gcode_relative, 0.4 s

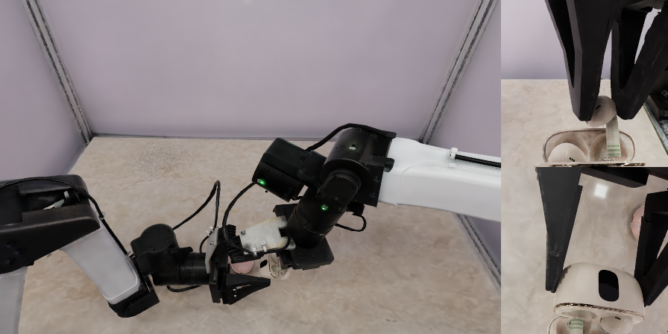R 164 -55 183, 10 24 -96, 95 27 17, 17. L 172 -18 140, 3 -100 4, -100 -3 2, 53. Camera -146 -6 657, 75 2 -66, 3 -100 0

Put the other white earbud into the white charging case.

T1 G91 G1 X-0.3 Y3.1 Z-3.2 A0.0 B0.0 C0.0 S12.4
T2 G91 G1 X0.0 Y0.2 Z2.0 A-0.2 B-0.2 C0.0 S42.8
